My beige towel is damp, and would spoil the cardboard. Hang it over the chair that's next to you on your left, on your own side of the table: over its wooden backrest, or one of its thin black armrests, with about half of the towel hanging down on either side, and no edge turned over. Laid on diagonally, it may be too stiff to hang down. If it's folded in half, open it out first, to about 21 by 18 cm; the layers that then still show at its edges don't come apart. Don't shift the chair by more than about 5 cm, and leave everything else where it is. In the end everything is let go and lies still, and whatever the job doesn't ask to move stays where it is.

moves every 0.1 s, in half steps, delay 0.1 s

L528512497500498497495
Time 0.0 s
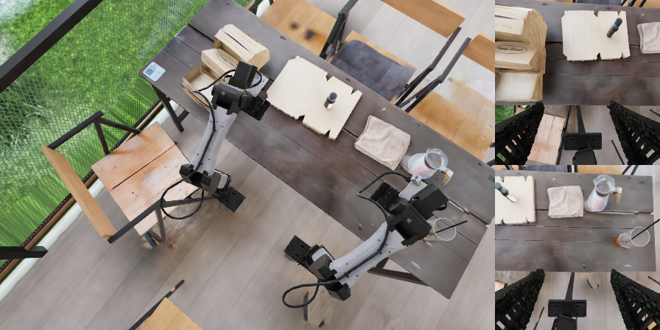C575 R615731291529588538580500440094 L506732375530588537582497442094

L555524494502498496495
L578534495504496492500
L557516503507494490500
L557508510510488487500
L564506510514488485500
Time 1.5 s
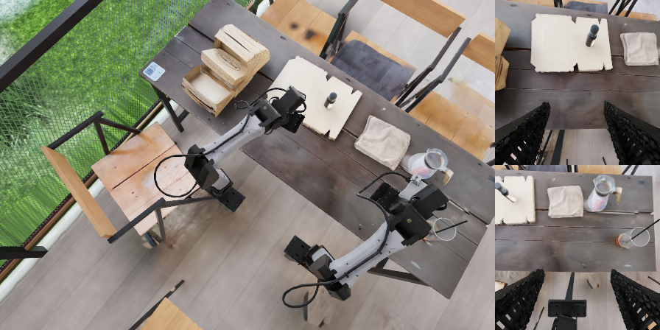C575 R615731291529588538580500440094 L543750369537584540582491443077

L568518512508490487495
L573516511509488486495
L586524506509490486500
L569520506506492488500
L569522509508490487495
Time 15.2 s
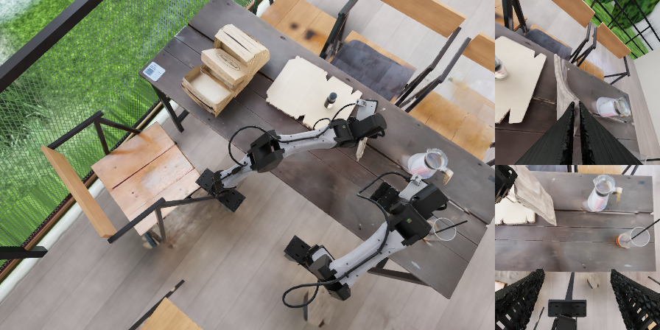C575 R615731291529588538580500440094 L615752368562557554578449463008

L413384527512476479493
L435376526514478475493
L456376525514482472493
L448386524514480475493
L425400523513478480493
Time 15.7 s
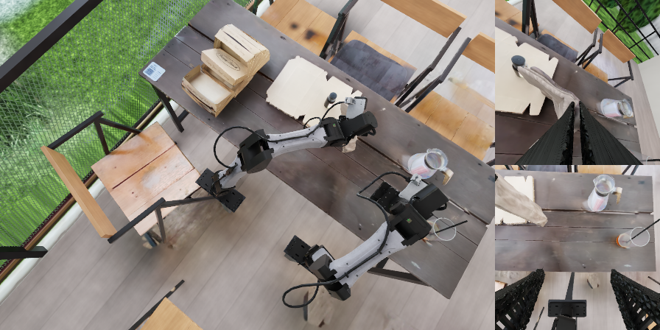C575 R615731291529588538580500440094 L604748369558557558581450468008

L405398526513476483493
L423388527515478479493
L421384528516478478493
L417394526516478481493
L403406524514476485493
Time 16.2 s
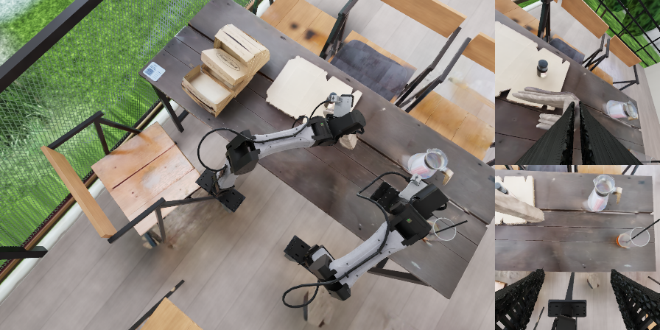C575 R615731291529588538580500440094 L589745370552559562584453473008

L421408524514478485493
L418406523514478485493
L412410523515476486493
L399414522513476488493
L417414522515478486493
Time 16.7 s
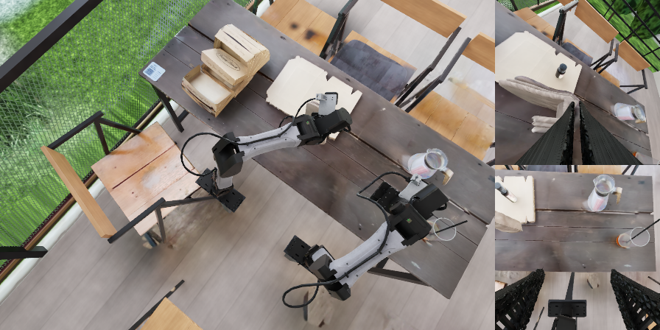C575 R615731291529588538580500440094 L576742371546561565588456479008

L417414522515478486493
L414418521516478488493
L398424521514476489493
L415424520516478488493
L414422519516478488493
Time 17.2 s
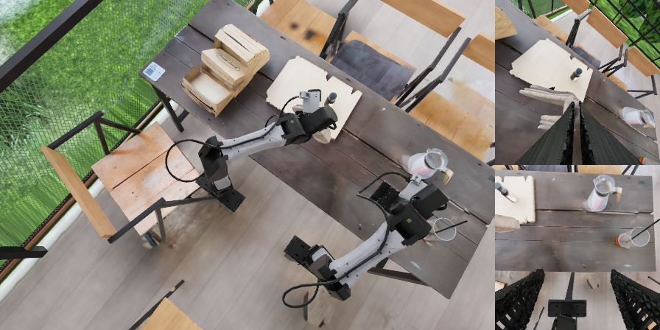C575 R615731291529588538580500440094 L559738372538562569591460487008

L411424518514478489493
L401430518514478492493
L414428519516480491493
L425430516516482491493
L435436516516482491493
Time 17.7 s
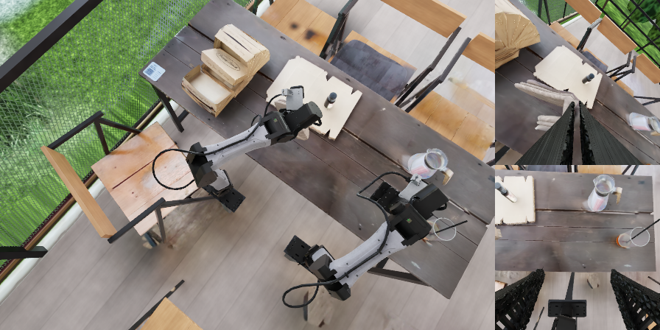C575 R615731291529588538580500440094 L546735373532562571592462493008

L436440515516484491493
L442440513516484491493
L450438512517486490493
L458438514517486490493
L461440514517488490493
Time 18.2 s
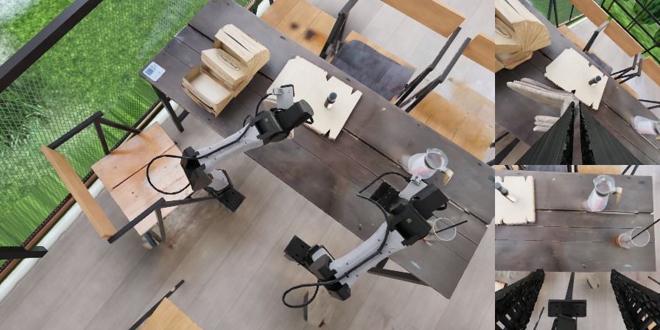C575 R615731291529588538580500440094 L537734373527564572593464497008

L464440515517488490493
L464440515519488489493
L462440513519490489493
L467440512519490489493
L474440512520490490493
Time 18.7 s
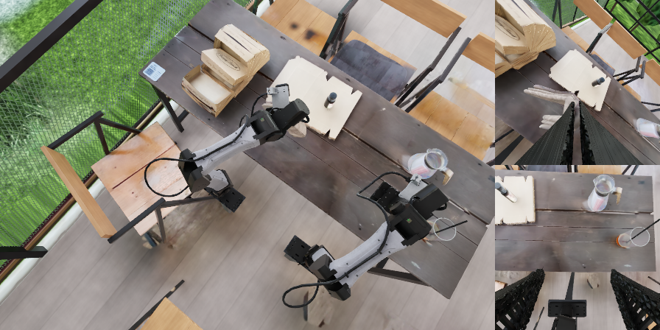C575 R615731291529588538580500440094 L533734374525564573593464500008

L481442511518492491493
L484442512517492490493
L485442514519492489493
L487440512519492489493
L490442513519494489493
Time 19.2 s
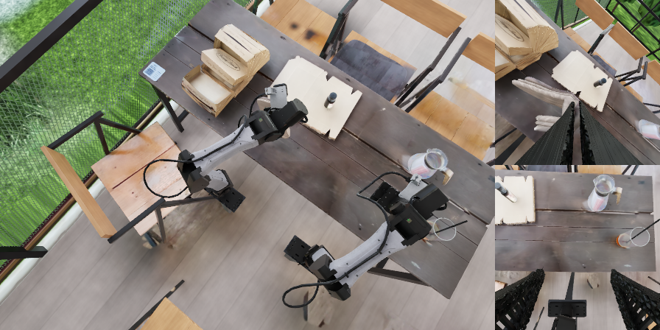C575 R615731291529588538580500440094 L532733374523563574594465501008

L496448511516496488493
L502458509512498489493
L506470508507500490493
L506484505504500495493
L505494504
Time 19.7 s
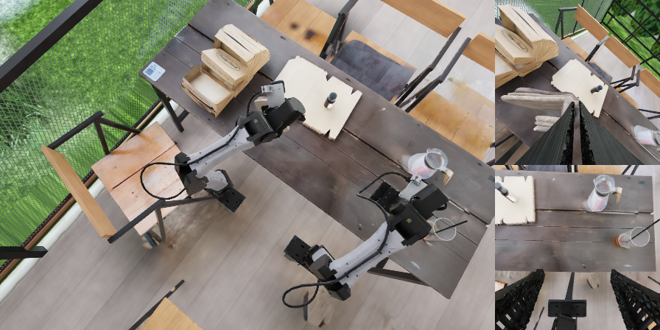C575 R615731291529588538580500440094 L530726375524557579592461500008

L506500501
L504502499
L503506500
L503506500
L503506500
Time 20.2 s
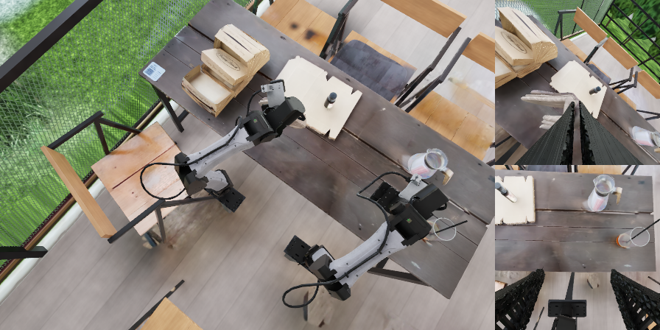C575 R615731291529588538580500440094 L531726375524556579592460500008

L502506499
L502506499
L502506499
L502506499
L502506499
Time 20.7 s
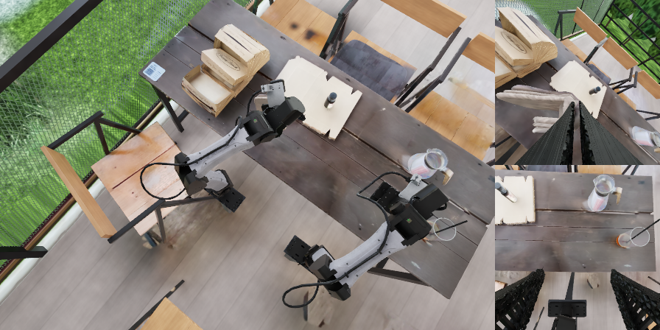C575 R615731291529588538580500440094 L531726375524556579592460500008

L502506499
L502506499
L502506499
L502506499
L502506499
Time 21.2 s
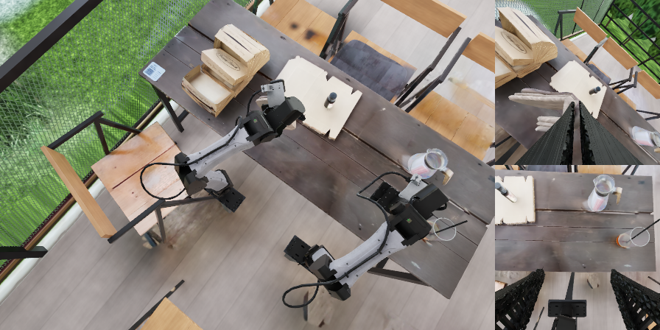C575 R615731291529588538580500440094 L531726375524556579592460500008

L502506499
L502504499
L502504499
L502504499
hold
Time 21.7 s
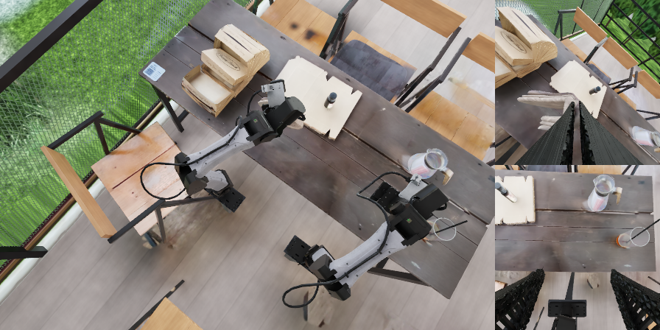C575 R615731291529588538580500440094 L531726375524556579592461500008

hold
hold
hold
hold
hold
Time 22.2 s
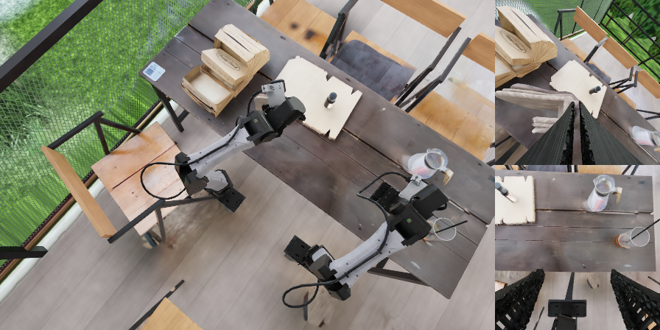C575 R615731291529588538580500440094 L531726375524557579592461500008

hold
hold
hold
hold
hold
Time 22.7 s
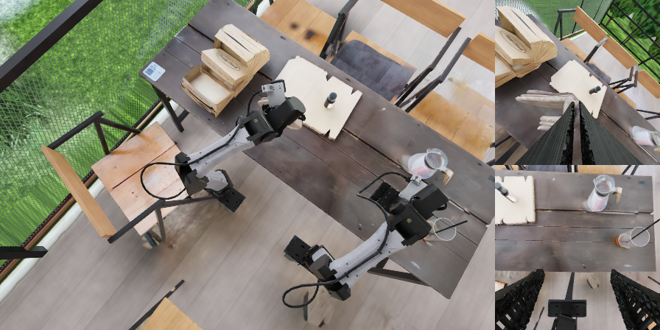C575 R615731291529588538580500440094 L531726375524557579592461500008

hold
hold
hold
hold
hold
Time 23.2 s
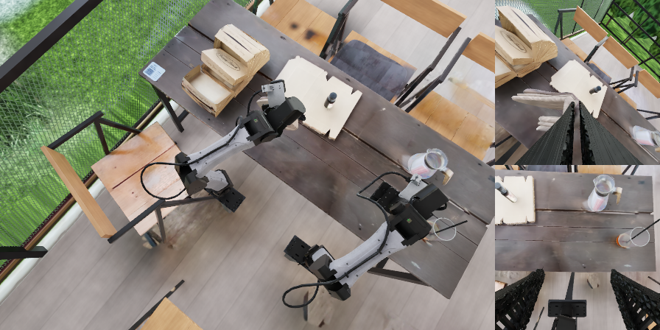C575 R615731291529588538580500440094 L531726375524557579592461500008

hold
hold
hold
hold
hold
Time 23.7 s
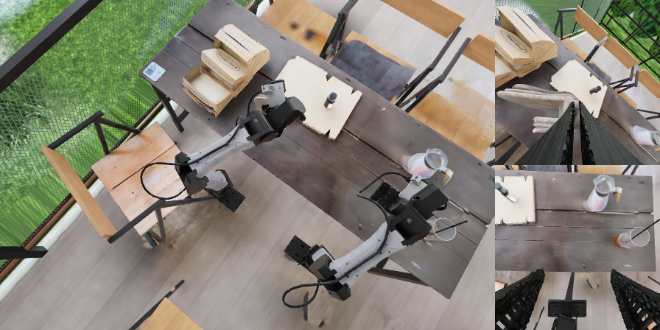C575 R615731291529588538580500440094 L531726375524557579592461500008

hold
hold
hold
hold
hold
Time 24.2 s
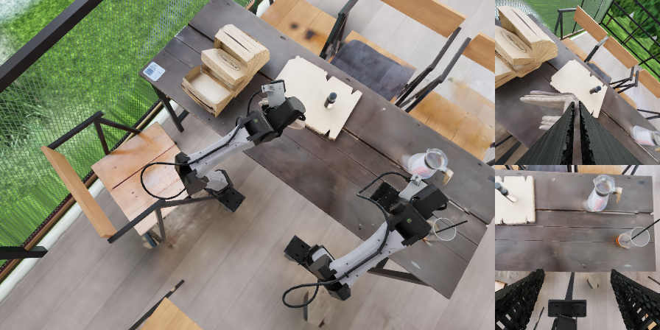C575 R615731291529588538580500440094 L531726375524557579592461500008

hold
hold
hold
hold
hold
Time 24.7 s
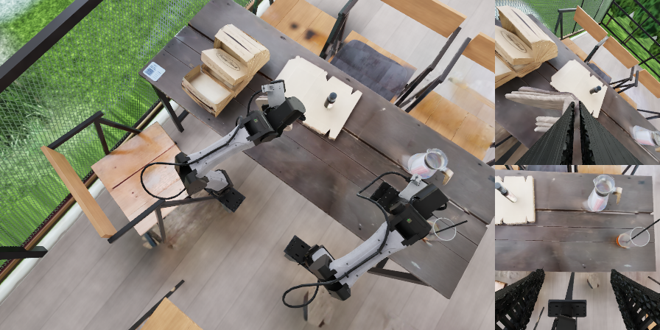C575 R615731291529588538580500440094 L531726375524557579592461500009

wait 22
L469498505500490497493
L441496511500478497493
L414494514500470497493
L419492508502474499493
L409490505503472500493
L402492505501468502493
L390496506502464503493
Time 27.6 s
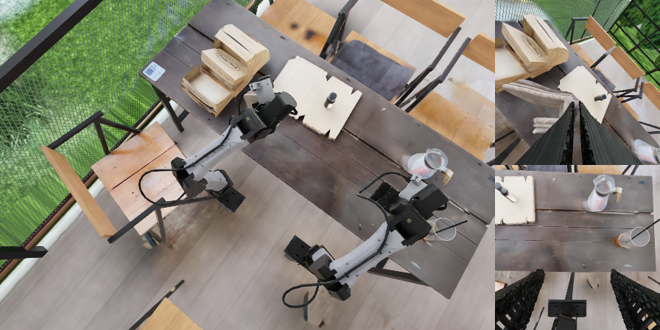C575 R615731291529588538580500440094 L518724379513557581590459515009

L410498502502472503493
L410496499502472503493
L406500500501468504493
L394504504499464506493
L414504499499472506493
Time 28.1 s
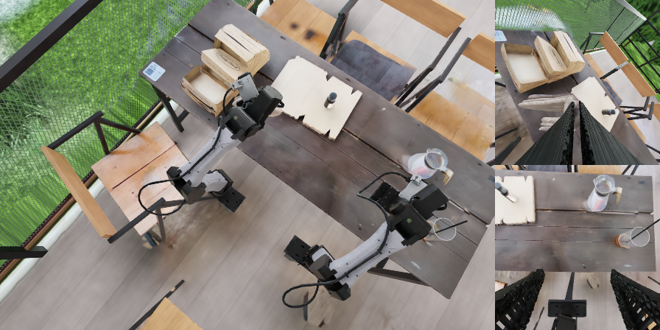C575 R615731291529588538580500440094 L502723382497556583585458532009

L412500495500472503493
L409498495500470503492
L395496496500466503492
L421498491500474503492
L423494487501476502492
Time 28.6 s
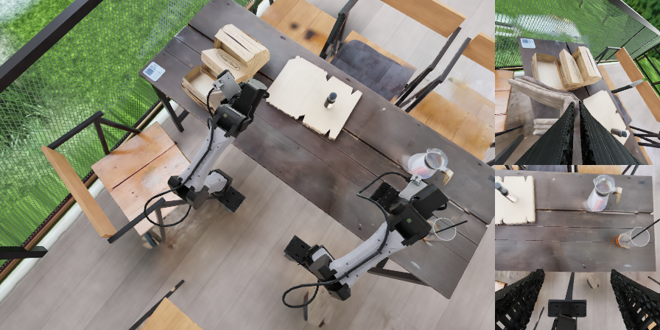C575 R615731291529588538580500440094 L485722384480557580577458549009

L419492485501474502492
L400490487501468502492
L428492484501478502492
L433492480501480502492
L429490475500480500492
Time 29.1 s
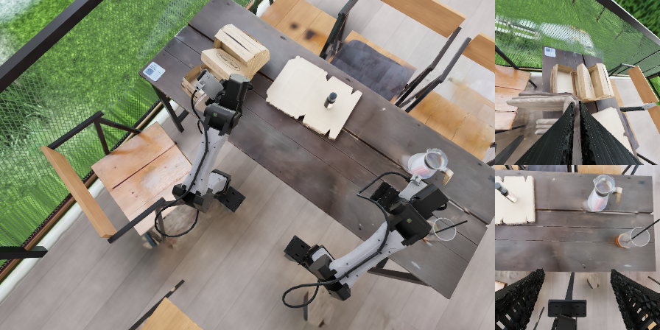C575 R615731291529588538580500440094 L471721384466556576566458561009

L410488472500472500492
L437490475500482503493
L444490472500484503492
L439490468498482501492
L417488462500474500492
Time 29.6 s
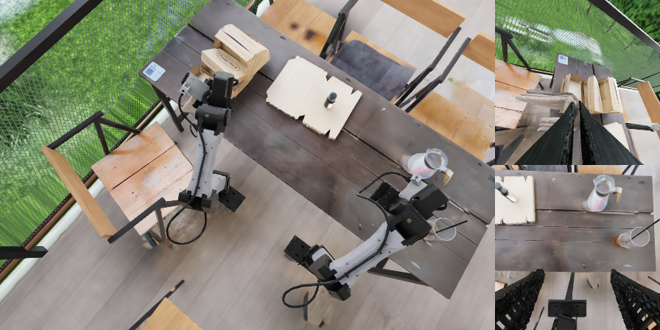C575 R615731291529588538580500440094 L456720381453556568553457573009

L441488467501482502492
L445488463501484502492
L443488463501484502492
L424486454501476502492
L447486465501484502492
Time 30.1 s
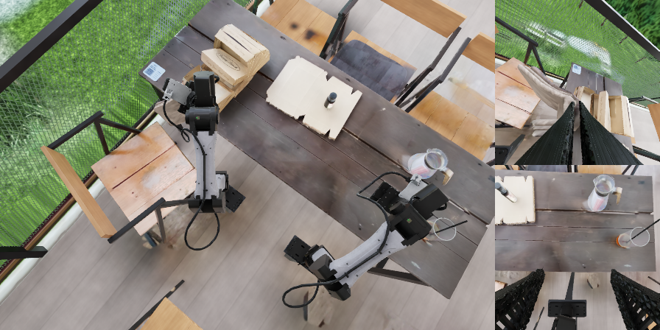C575 R615731291529588538580500440094 L440719375440557556537457582009

L452484466503486500492
L448484464503482500492
L429484455503476500492
L451486467502484503493
L452490468501486502493
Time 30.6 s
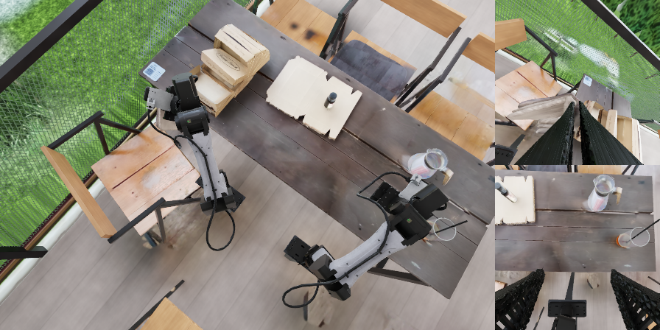C575 R615731291529588538580500440094 L426717366431557544520456588009

L449488471501484502493
L431484461502476503493
L449486475502484503493
L451488477502486503493
L444484472505484504493
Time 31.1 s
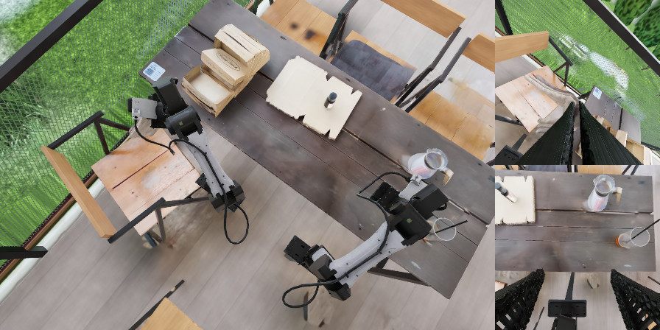C575 R615731291529588538580500440094 L416717359425558533506457590009

L430480462506478505493
L448480476506484505493
L449480478505486506493
L443480473505484506493
L427478459506476508493
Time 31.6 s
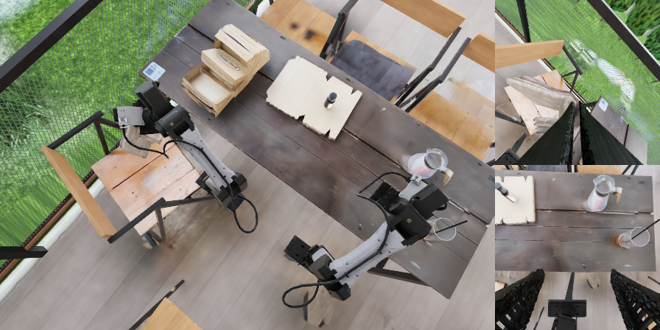C575 R615731291529588538580500440094 L405716349421559519490457590009

L443480473506484508493
L445480476506484508493
L440478470506482508493
L428476456506476508493
L442480468506482508493
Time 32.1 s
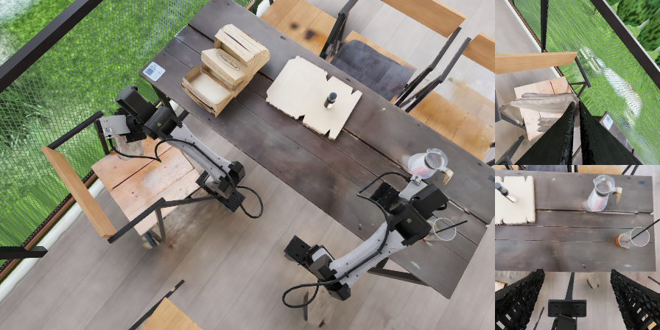C575 R615731291529588538580500440094 L393715339419559504473457586009

L441482471504482509493
L438482466504480509493
L424478454506474511493
L438480464506478511493
L440480462506478511493
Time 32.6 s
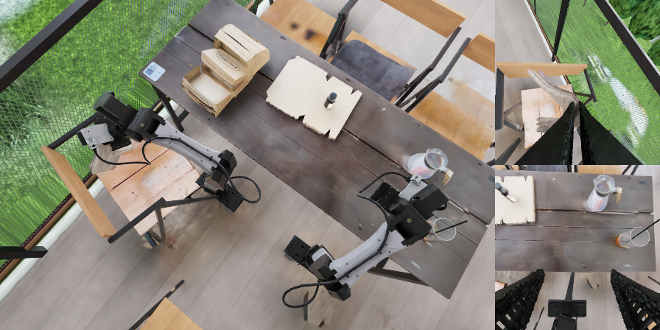C575 R615731291529588538580500440094 L381716331420559492460457581009

L436480458506474511493
L428478446506468511493
L437484455503472510493
L447486462502476509493
L457484465502478509493
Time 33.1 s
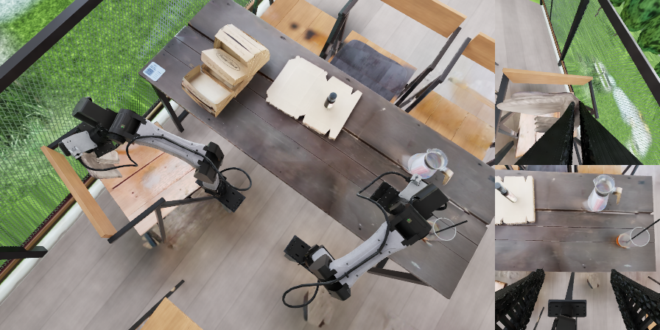C575 R615731291529588538580500440094 L371715323422559481449456574009

L458482464503478510493
L465488466500480507493
L471492471499484506493
L475492476499486506493
L479494475501488504493
